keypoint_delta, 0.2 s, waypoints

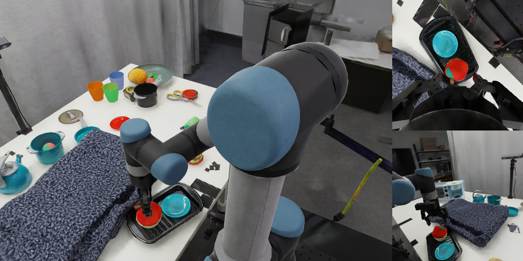R -151 778 595, 1 100 -1, 18 -1 -98, 85. Camera 892, 0 64 77, 100 0 0

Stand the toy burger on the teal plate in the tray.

R499484501498499506499501497
